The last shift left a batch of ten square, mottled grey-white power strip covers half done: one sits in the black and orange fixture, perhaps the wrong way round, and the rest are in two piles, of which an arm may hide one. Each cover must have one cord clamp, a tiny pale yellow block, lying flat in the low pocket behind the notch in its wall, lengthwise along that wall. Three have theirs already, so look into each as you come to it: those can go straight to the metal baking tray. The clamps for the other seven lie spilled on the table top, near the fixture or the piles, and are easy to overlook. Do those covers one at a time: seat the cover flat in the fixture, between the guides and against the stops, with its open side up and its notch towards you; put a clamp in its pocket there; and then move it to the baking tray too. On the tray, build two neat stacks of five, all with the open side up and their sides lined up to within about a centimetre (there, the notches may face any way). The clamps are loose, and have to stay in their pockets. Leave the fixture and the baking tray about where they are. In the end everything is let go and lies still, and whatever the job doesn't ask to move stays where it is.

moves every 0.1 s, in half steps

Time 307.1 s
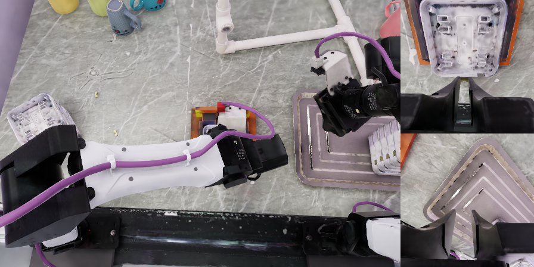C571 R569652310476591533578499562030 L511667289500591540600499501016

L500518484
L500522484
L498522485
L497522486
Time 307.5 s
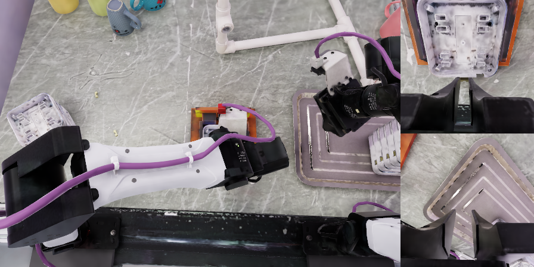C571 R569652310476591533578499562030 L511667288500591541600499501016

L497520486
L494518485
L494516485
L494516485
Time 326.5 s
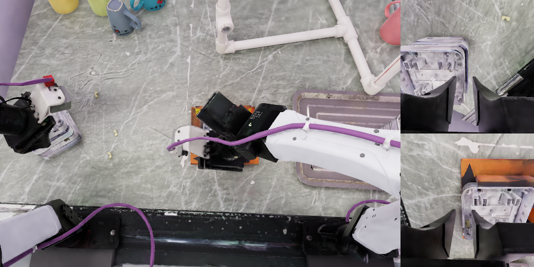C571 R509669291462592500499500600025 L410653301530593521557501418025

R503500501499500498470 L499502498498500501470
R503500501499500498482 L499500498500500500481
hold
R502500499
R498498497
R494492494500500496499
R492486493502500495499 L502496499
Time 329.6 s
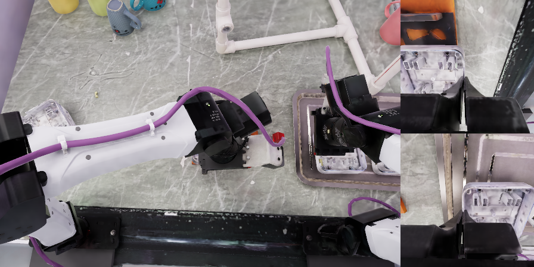C571 R565665299500594534600501499002 L507658287524597499501498400003

R506502524512514500499 L536500512508498489499
R505500518511508499499 L533498509508498489499
R503498514508508498499 L528498505507498492499
R504498511508506498499 L524496505505498493499
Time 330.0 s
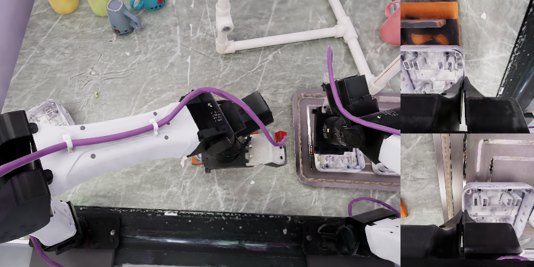C571 R565666300500593536600502497002 L509658288526596500501500400003

R504496511508506498499 L522496502505498493499
R506496510508506498499 L519496501503498494499
R505496509506506499499 L520496503505498493499
R504496507504504500499 L519496501503498494499
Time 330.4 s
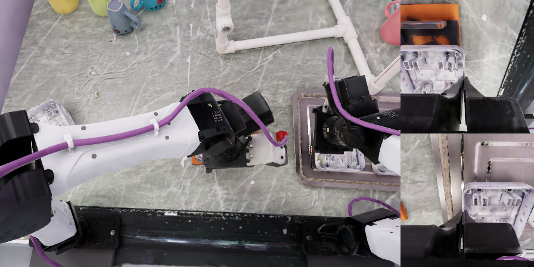C571 R566666301501593537600501494002 L509658288527596501502500400003

R501496506 L516496500504498495499
R499496503 L512496500
L507496501
L504498503
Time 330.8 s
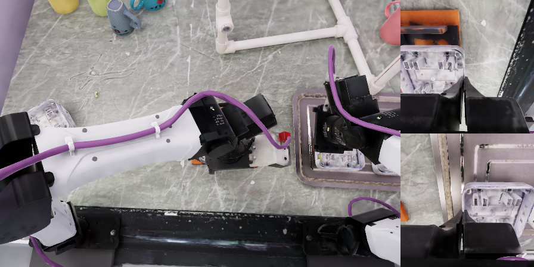C571 R566665302501592539600501494002 L511658288529596502502502400003

L502498503
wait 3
R499504498 L501500502
R499506498 L501502502
R499514498 L503506501
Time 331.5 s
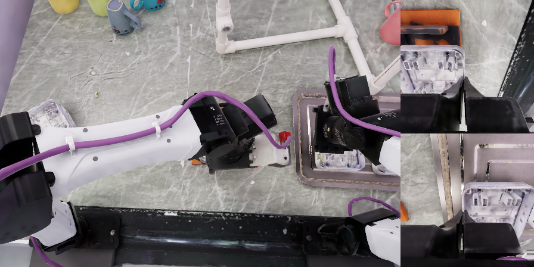C571 R566666302501592539600501494002 L511658288529596502503502400003

R500518500 L504512503
R498522501 L504518503501500497499
R497522504501502502499 L503524501
R497520504 L503526501
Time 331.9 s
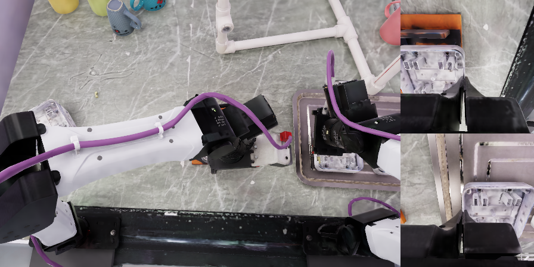C571 R566668301501592539600501493002 L512660288530595503503502400003

R497516504 L502526499499502498499
R497512504 L506522499
R497508504 L506516499
R499508503 L508510498
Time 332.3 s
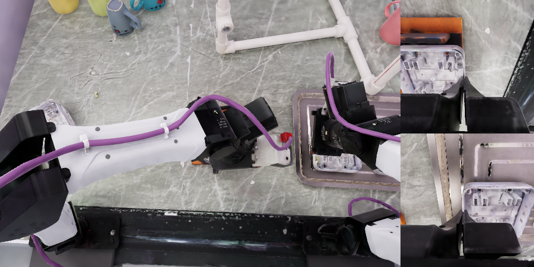C571 R566669302501591540600502493002 L513662289530595503503503400003

R500508500 L510506497499502498499
R499508498 L510502497
R499508498 L512498498
R499504498 L511496499
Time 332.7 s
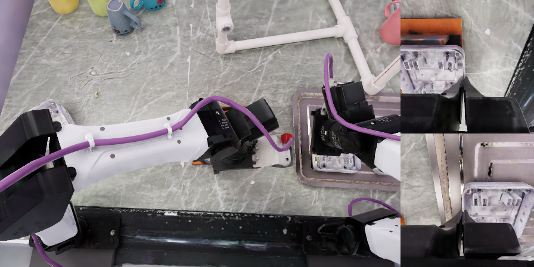C571 R566670302501592539600502493002 L514663289530595503502503400003

L509496500
L509496500
L509496500
L508496498
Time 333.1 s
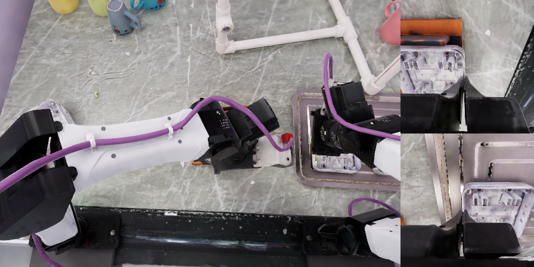C571 R566670302501592539600502493002 L514663289530595503502503400003

L506496499
L503496498
L503498498
L503498498
L503498498
L503498498
L503498498
L503498498
L503498498
L503498498
L503498498
R500500500500498500529 L503500498
R500500500500498500529
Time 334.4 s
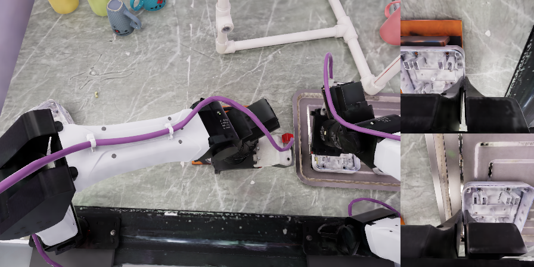C571 R566670302501592539600502493017 L514663289530595503502503400003

R500496500500498500524 L502506499
R500492500 L502512499500500496499
R500480500 L498520501
R500470500 L496528505501498493499
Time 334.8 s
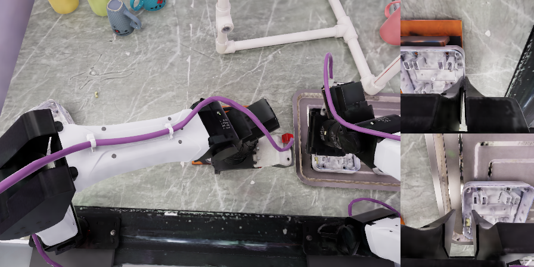C571 R566670301501592539600502493030 L514664289531595503502503400003

R500450500 L494532506501498493499
R498434505 L492532511502498495499
R496426509 L493524516
R497430506 L494522517
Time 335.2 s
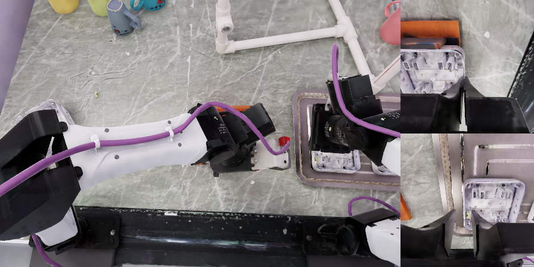C571 R566663302501592540600502493030 L514667288532595503502502400003

R499448498 L493518520
R498458497 L494518522
R498470497 L494518522
R498474501 L494518522
